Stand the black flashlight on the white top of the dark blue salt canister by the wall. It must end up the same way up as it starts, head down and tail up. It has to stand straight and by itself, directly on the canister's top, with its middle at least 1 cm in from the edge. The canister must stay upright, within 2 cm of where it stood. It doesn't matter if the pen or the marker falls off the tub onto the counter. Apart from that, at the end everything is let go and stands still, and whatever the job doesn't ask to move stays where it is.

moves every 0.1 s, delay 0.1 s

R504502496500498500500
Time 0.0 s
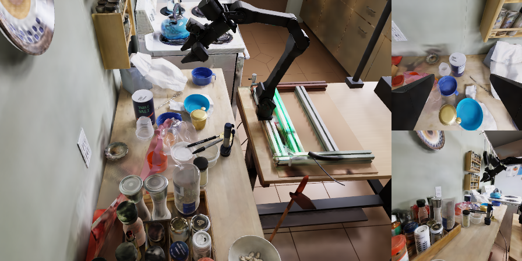C544 R487635489422563494493501600087

R509504492500496500500
R520509481500490500500
R529512472500486500500
R538519463500481500500
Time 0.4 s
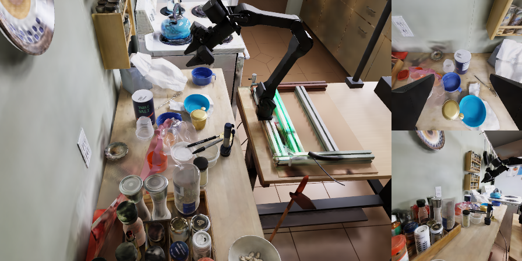C544 R494638482424563485482501598087

R543522459501478500500
R545526457501477500500
R544527457500477500500
R543532459500477500500
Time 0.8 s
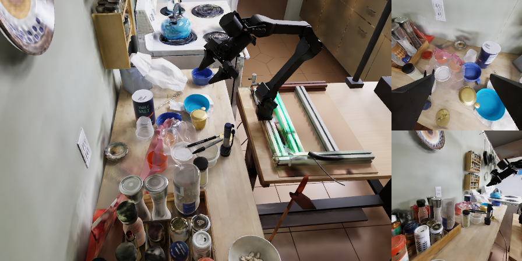C544 R514650464433563460449501586087

R543533460500477500500
R539535464500479500500
R535536467500480500500
R526532475500487500500
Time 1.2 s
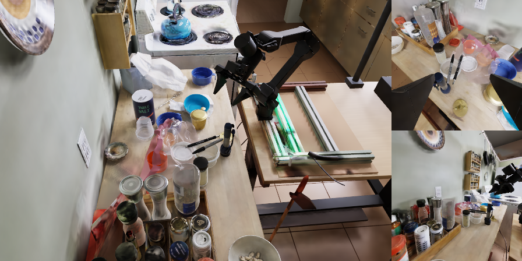C544 R527662451446563444428501570087

R521528481500493500500
R512519489
R507512493
R503505497
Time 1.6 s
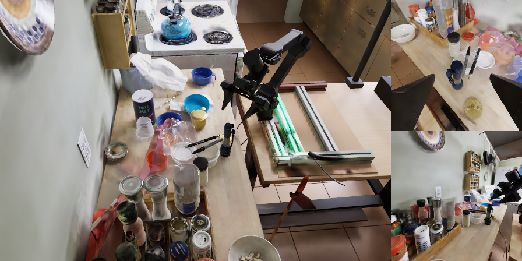C544 R534670445450563440424501565087

R501502499
hold
hold
hold
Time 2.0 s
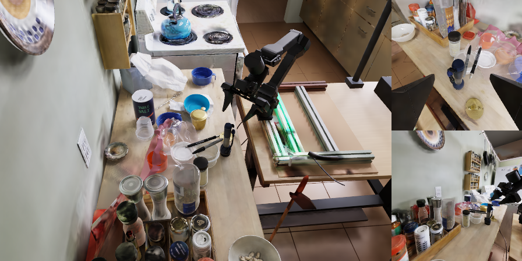C544 R534671445449563441424501565087

hold
R499504498500500500495
R499508496500500500495
R496520491501500500485
R493528487501499500489
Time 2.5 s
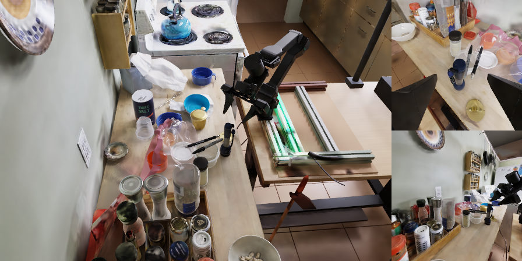C544 R533674443450563440424500565074

R490530485500499500482
R489526485500499500494
R490521486500499500493
R492516488500500500506
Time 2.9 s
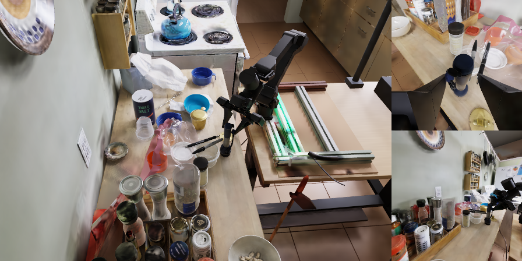C544 R529685437450563440423500564056

R494510492
R496506495
R498503498
R499502500
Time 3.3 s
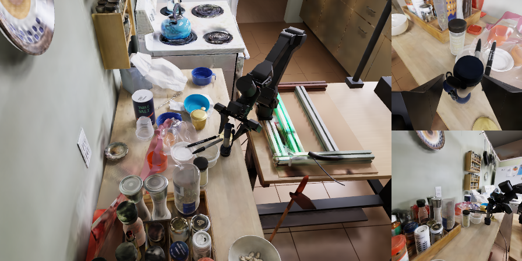C544 R527687435450563440423500564055

hold
hold
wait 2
R500501500500500500460
R500500500500500500460
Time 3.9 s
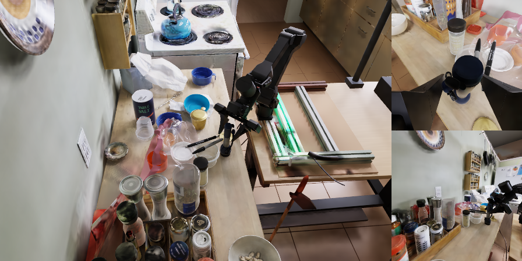C544 R527687435450563440423500564041

R500500500500500500460
R500500500500500500477
R500500500500500500478
R500499500500500500478
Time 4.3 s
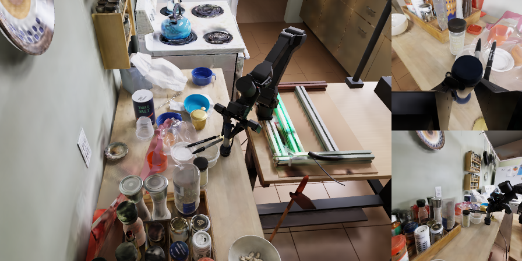C544 R527687435451563440423500564023

hold
R502497501
R504495502
R507486504
R508478505
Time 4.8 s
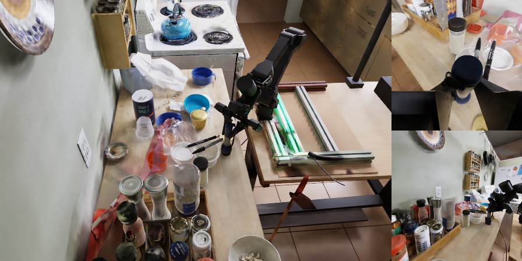C544 R529686436451563440423500564023

R506466507
R503459508
R493449511500504500490
R484445513500508500490
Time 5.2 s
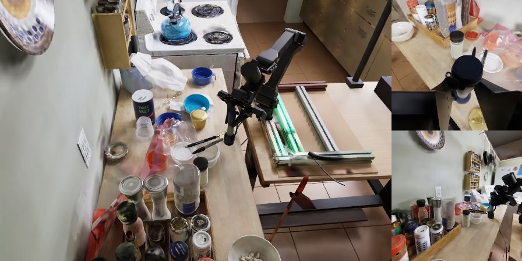C544 R528667440449563442425500566023

R470445518499512501490
R460450522499514501490
R451459526500515500490
R448466527500515500490
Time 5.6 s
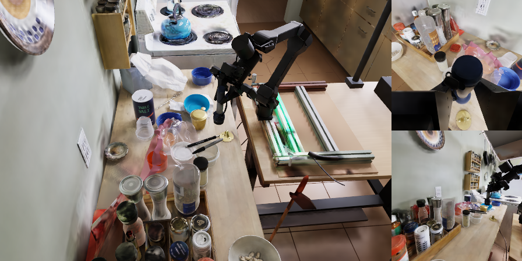C544 R512649449438563453440500580023

R444475529500515500490
R443479529500515500490
R441484529500515500490
R440486530500515501490
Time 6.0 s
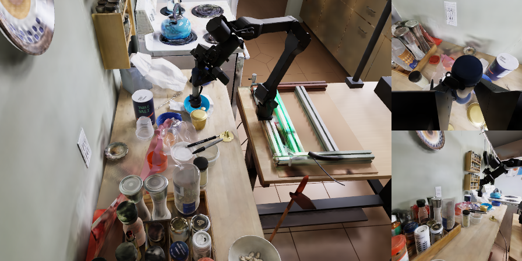C544 R488642460430564467458501591023

R440491531500515501490
R439493532500515500490
R440496531500515500490
R440499531500515500490
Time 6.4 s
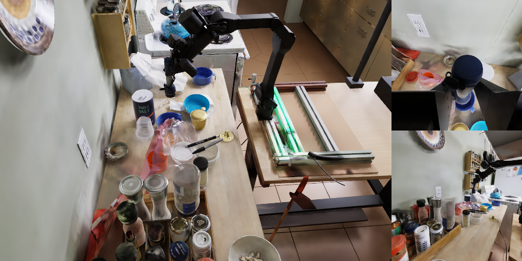C544 R467640471425564480475500597023

R445504529500514500490
R450505526500512501490
R462507520500508501490
R470508516500504501490
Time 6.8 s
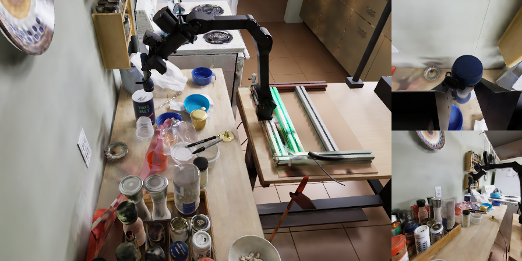C544 R447644481423564494491500600023

R481508510
R489506506
R496502502
hold
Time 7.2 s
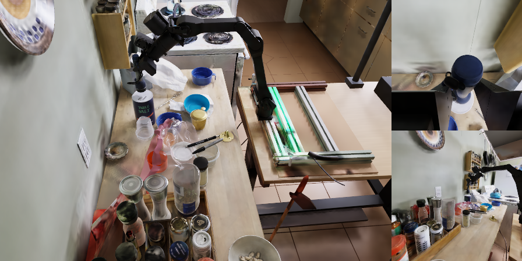C544 R441647484423564495493500600023

hold
hold
R501502499
R501506497
R502510498
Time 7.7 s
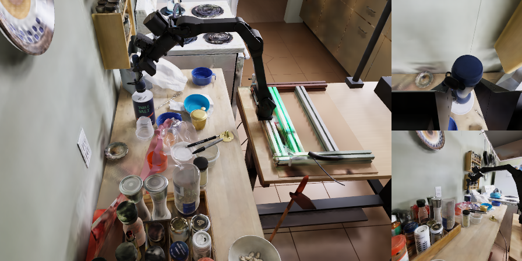C544 R442648484423564494492500600023

R502510498
R501509498
R500509500
R500506500
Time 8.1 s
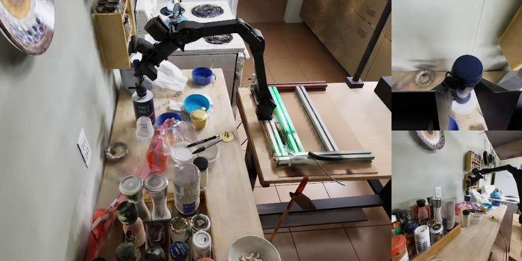C544 R442652483423564494492500600023

R501505500
R501503500
hold
hold
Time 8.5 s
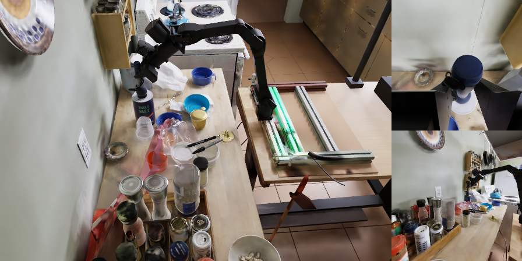C544 R442653483423563494492500600023

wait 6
R500500500500500499539
R500500500500500499539
R500499500500500500536
R499498500500500501514
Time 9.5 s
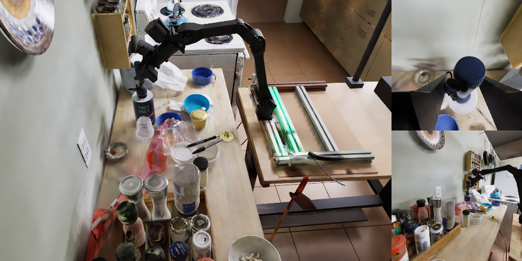C544 R442653483423564494492500600063

R503498500
R505496500
R512490502500500500508
R517485501500500500508
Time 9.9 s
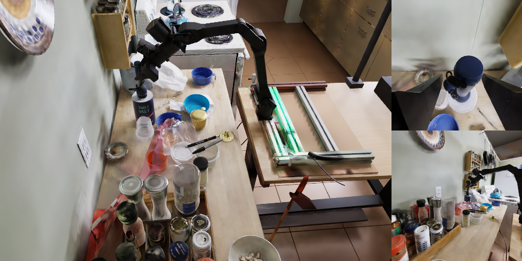C544 R444651483423563494492500600064

R525479502500500500515
R530476502500500500509
R532473503500500500513
R531471502500500500505
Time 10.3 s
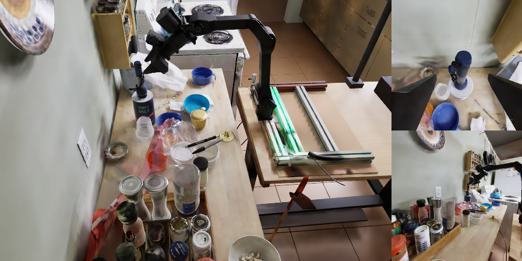C544 R457640484423563494492500600084

R522478502
R515485501
R506495500
R502497500
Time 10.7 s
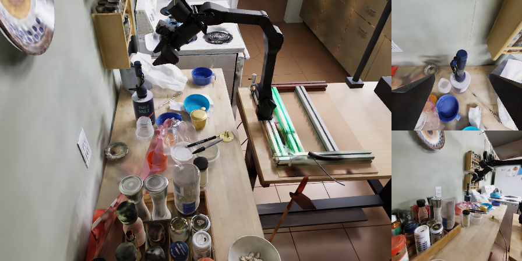C544 R462635484423563494492500600086

hold
hold
hold
hold
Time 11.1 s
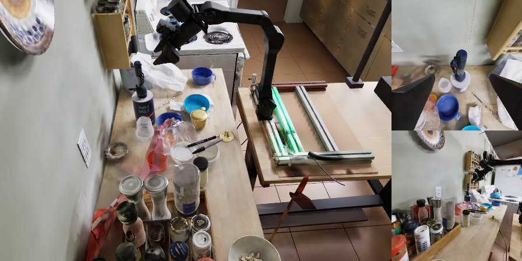C544 R462635484423563494492500600086

hold
hold
hold
hold
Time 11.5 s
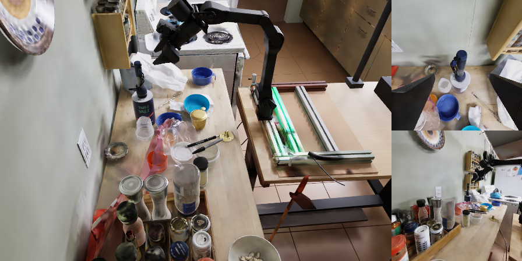C544 R462634484423563494492500600086

hold
hold
hold
hold
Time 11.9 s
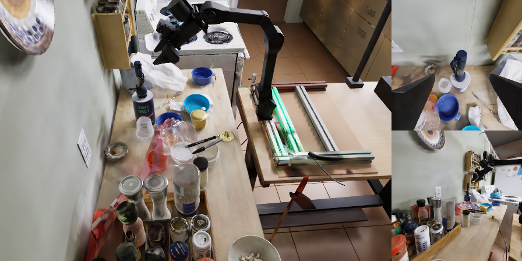C544 R462634484423563494492500600086

done
